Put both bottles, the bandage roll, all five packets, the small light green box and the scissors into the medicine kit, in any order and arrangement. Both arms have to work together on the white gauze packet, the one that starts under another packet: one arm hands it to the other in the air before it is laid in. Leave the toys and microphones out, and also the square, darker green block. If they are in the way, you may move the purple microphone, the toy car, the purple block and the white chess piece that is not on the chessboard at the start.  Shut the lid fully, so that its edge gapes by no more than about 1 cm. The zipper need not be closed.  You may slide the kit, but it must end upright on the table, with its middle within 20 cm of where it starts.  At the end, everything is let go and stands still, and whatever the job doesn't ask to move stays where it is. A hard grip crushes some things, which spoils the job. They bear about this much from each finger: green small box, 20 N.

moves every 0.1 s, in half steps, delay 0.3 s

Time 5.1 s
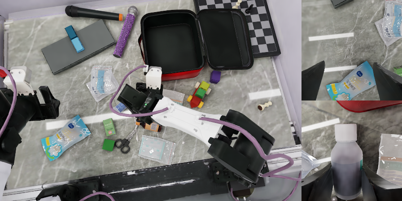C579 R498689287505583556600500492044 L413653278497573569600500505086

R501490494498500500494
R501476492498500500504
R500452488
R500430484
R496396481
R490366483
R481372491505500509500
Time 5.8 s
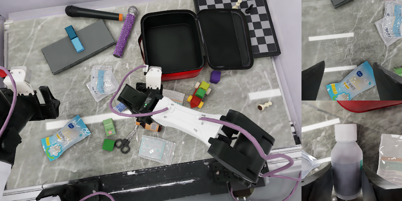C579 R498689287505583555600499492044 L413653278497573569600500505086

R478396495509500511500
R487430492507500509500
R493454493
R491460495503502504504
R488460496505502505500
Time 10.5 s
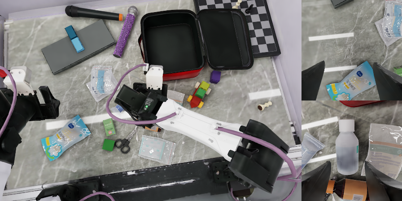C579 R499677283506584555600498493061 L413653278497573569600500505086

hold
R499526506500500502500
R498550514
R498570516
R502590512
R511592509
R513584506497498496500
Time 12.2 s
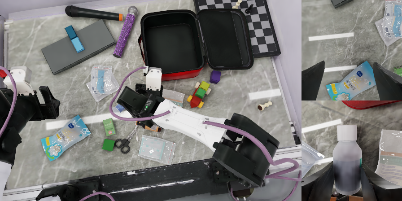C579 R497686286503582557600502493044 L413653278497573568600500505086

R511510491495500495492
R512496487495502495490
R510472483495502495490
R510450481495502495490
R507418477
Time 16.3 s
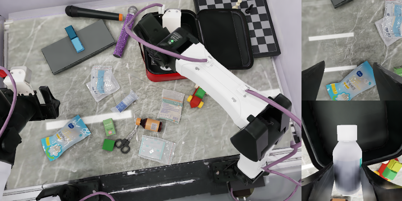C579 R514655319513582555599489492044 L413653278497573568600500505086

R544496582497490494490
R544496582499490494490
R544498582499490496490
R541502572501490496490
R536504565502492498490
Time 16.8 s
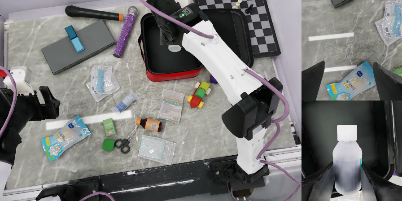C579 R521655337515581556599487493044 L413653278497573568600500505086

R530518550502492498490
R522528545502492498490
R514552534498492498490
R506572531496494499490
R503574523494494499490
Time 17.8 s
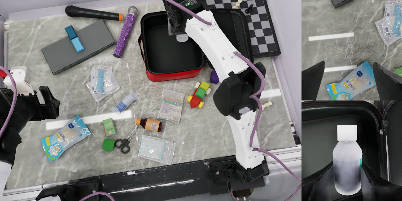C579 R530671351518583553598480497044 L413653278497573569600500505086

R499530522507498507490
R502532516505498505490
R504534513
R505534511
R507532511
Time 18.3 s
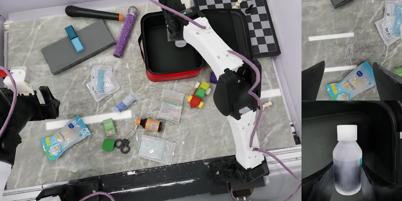C579 R529679352517583554598481498044 L413653278497573569600500505086

R507530509
R507530509
R507526509
R507520509
R507520505
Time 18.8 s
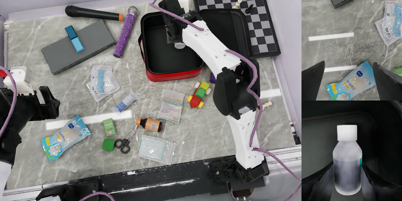C579 R529684352517582554598481497044 L413653278497573569600500505086

R510520503498498502514
R510520503498498502509
R510520501496498501507
R506514501
R500510498
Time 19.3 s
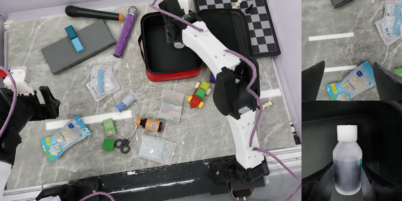C579 R529684353516581556598482497049 L413653278497573569600500505086

R499508496
R499508494
R499508494
R499508494
R499508494
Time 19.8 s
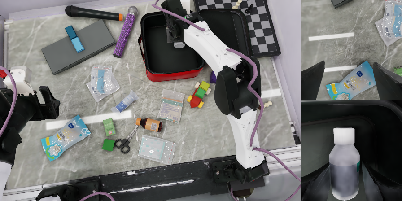C579 R530685354515582556598483498052 L413653278497573569600500505086

R501508494
R499508494
R501508494
R501508494
R501508494
R501508496
R501506496
R501506496
R501506496
R501506496
R501468496
R501430496
R501394496
R500360500504500501500
R495330505516500504500
R495354507520500505500
R494352499522502505500
R485358488523506509500
R484356498527506510500
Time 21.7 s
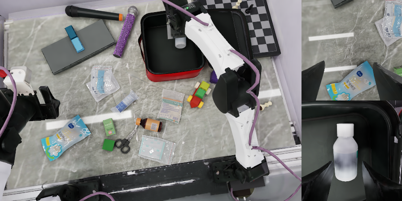C579 R530676352516585551598482500052 L413653278497573569600500505086

R474350495530510514500
R464360481528516516500
R456368466526524517500
R446376451524528517500
R443382442522532517500
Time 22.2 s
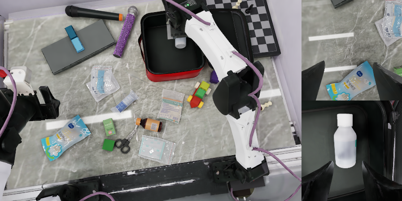C579 R529672348516586548598482499052 L413653278497573569600500505086

R444390436520534517500
R463396455522530515500
R467398457522532515500
R465400455522534515500
R461402445522536515500
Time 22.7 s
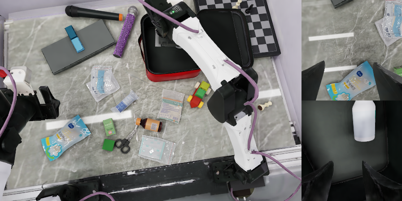C579 R517669336517588544598486489052 L413653278497573569600500505086

R469404458523530513500
R459408454522530515500
R460414452522532515500
R457420446522534517500
R470420464522530515500
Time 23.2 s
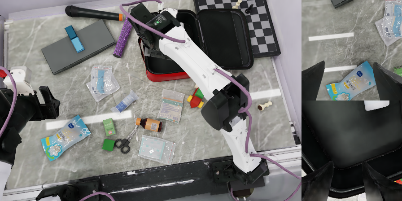C579 R509668325520589540596489476052 L413653278497573569600500505086

R465428459522530517500
R454438452520530519500
R443448442520532521500
R448444453520524521500
R444454446518524520500
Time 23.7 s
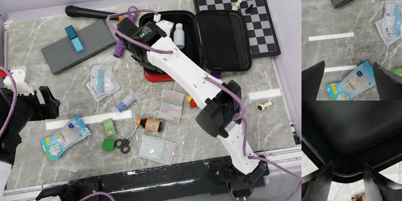C579 R502669315524590537592491461052 L413653278497573569600500505086

R445462443513526522500
R439470440513530524500
R448464449513524524500
R445472444511524524500
R441478442509526523500
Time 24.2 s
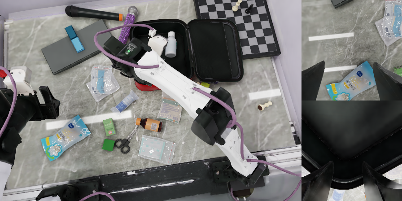C579 R494672305526589537586497449052 L413653278497573569600500505086

R433480441511528526500
R438478448509524523500
R442486448507522521500
R452490453504520519500
R457496458504518517500
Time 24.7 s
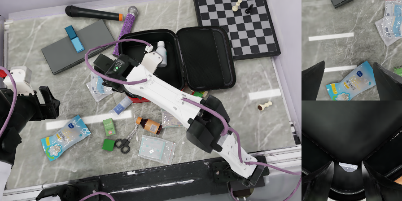C579 R486675296525590537578503438051 L413653278497573569600500505086

R461498461502514514500
R464500463502512512500
R466502465501508510500
R468502466501508510500
R468502468501506508500
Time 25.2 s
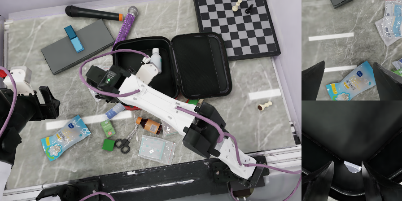C579 R481676290523590536571510431051 L413653278497573569600500505086

R470500470501506508500
R468502468501504508500
R471496472501502508500
R475486479501500508500
R478482485501500508500
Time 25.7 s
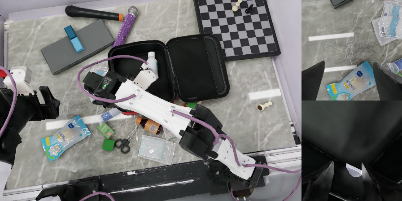C579 R478678287523591535567511427051 L413653278497573569600500505086

R481482488503500508500
R481480490503500508500
R481478490503498508500
R483478492503498506500
R485478494503498506500
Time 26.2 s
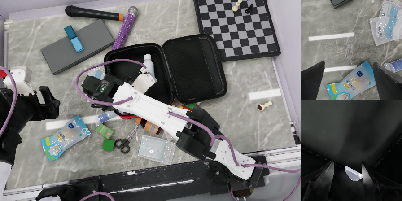C579 R477680285523592533566510426051 L413653278497573569600500505086

R488478498503500506500
R492478503503500506500
R493480505503500506500
R495480507503500504500
R495480507503500504500
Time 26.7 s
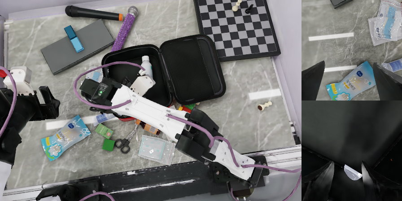C579 R476680283522592533567510426051 L413653278497573569600500505086

R495480507503500504500
R495482505
R497484506
R499486506
R501490506
R503494506
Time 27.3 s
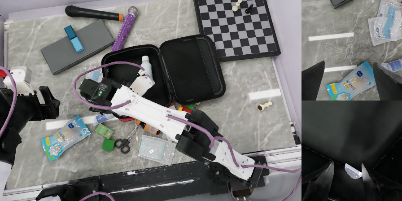C579 R475679282521592533567511427051 L413653278497573569600500505086

R505500507
R505502505
R507504505
R506504503
R506504501
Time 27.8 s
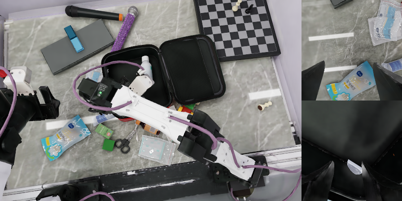C579 R474677282519592534567514427051 L413653278497573569600500505086

R506504501
R506504501
R504504501
R504504501
R504504501
R504504501
R504504501
R504504501
R504504501
R504504501
R507480505505492491500
R511454509510486483500
R510434513518476482500
R510436513523470479500
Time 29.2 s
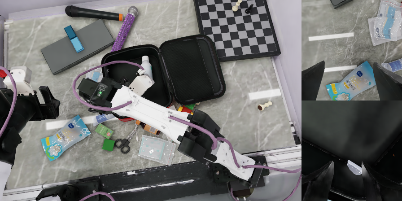C579 R474677283519592535567514427051 L413653278497573569600500505086

R516464502522462471500
R506460497522458473500
R494452499525454475500
R490444503525454479500
R481440506525452481500
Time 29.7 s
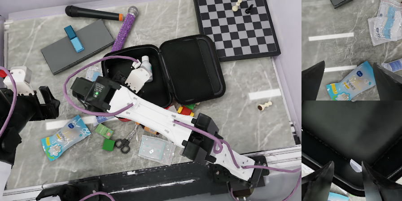C579 R475667285522585547577515438051 L413653278497573569600500505086

R473442507524452483500
R465452506520450484500
R457460505514448486500
R449466502511446491500
R445468501513444496500
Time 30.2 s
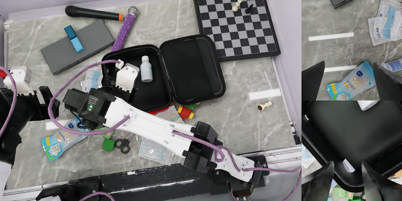C579 R474662284520576561593506463051 L413653278497573569600500505086

R445476501512442500500
R448482499514442500500
R447506501510442503500
R447526503505446509500
R451528504503458510500
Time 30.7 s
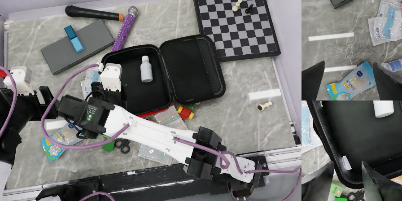C579 R469660282507573568600496494051 L413653278497573569600500505086

R451528502500470514500
R453520502500478518500
R464520501500484518500
R470514500500488516500
R471506502500492516500
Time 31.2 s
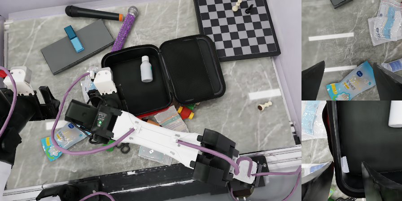C579 R466666282493572569598492518051 L413653278497573569600500505086

R471500502500494516500
R476504501498496516500
R480510499498496514500
R480514499498496512500
R480514499498496512500
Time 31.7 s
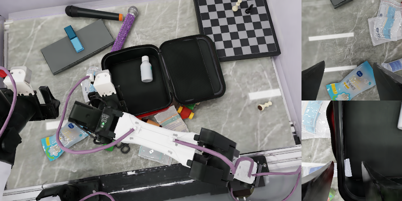C579 R465670282489571569597493522051 L413653278497573569600500505086

R480508501498496512500
R480506499498496512500
R482504500497496510491
R482504500497496510491
R484502498497496510482
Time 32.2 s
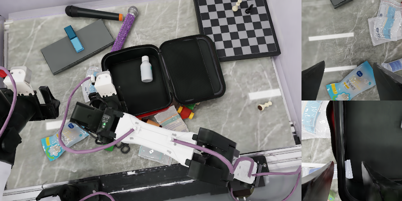C579 R464672282488571569597494522051 L413653278497573569600500505086

R484504500497496510482
R486504500497498510482
R490500501499498508482
R494496503499500506484
R498494502500500502486
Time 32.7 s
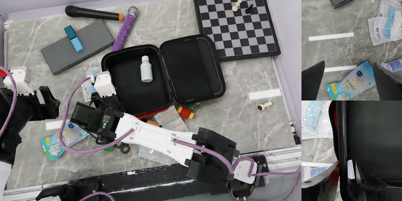C579 R463673282486571569597496523028 L413653278497573569600500505086

R500492502500500502490
R500492502502500500493
R500492500502500500495
R500492500502500500495
R500492500502500500495
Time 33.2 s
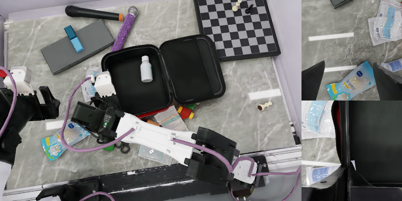C579 R462674282484572568597498524006 L413653278497573569600500505086

R500492500
R500492500
R500494502
R500492502
R500492500
R500494500
R500494502
R500494502
R500494502
R500494500
R500496502
R500496502
R500496502
R500496502
hold
R500496502
hold
R515496512
R529496524
R542498534
R551500545502498500495
R552502551
R548504549
R545504544502494496495
R543506542502492496495
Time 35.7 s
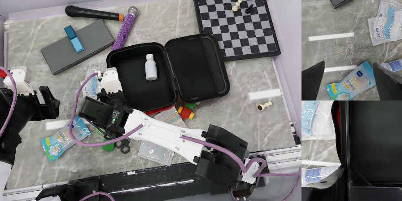C579 R468673285484572567597500523006 L413653278497573569600500505086

R543508544502488496495
R544508546502486496495
R544508548502484496495
R540506548502484496495
R535506545504484499495
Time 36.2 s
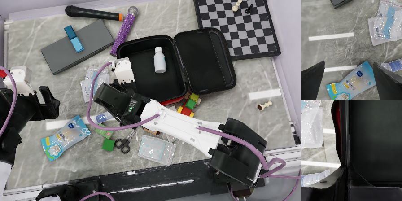C579 R477672292483572567597501524006 L413653278497573569600500505086

R527504540504484499495
R520506533504484501495
R509504525504488501495
R505504523504488501495
R503502521504490502495
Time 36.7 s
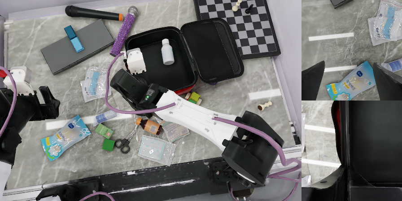C579 R486673299480573565596500529006 L413653278497573569600500505086

R505504523504490502495
R507502523504492502495
R507502525504492502495
R507504525504492502495
R503504521504492502495
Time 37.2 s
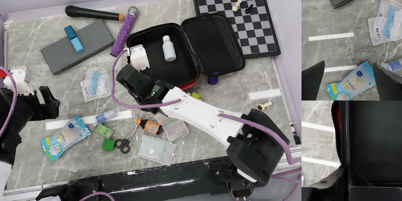C579 R489673302478573564594499533006 L413653278497573569600500505086

R500504516504494502495
R495504511506494503540
R493504509506496503540
R493506509503496504535
R496522501
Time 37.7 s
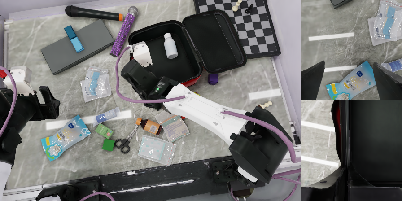C579 R491672304477573564594499535008 L413653278497573569600500505086

R499536496492498499500
R503538492490498499500
R501536492490498499500
R499534492492498499500
R499528494492500497500
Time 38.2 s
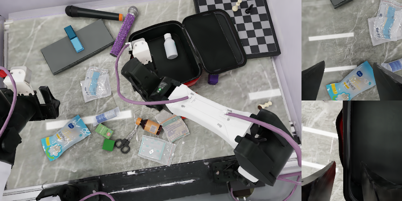C579 R490668306475569568593499536045 L413653278497573569600500505086

R497518496
R498504498
R498494500
R498490500
R498490500
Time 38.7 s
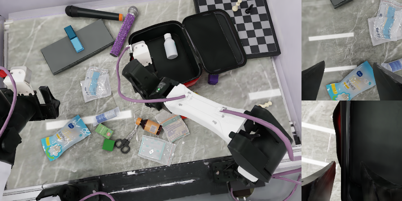C579 R490674305475572565593499537045 L413653278497573569600500505086

R498490500
R498490502
R496488501
R496488503
R496490503
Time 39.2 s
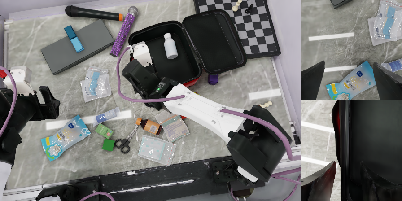C579 R491674305476572564593499536045 L413653278497573569600500505086

R498494502
hold
hold
hold
R500468500 L473500492500508500500
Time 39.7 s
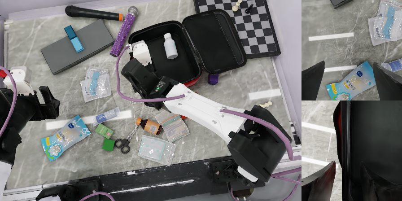C579 R490673305475572565593499536045 L413653278497573569600500505086

R500438500 L448500483500516500500
R500428500 L442500480500520500500
R500410498 L442500478498530500500
R503402492 L450500483498538500500
R505416491 L459498489500538498500
R498428482500488498500 L479500493500530498500
R490444466499476496500 L508498499500526498500
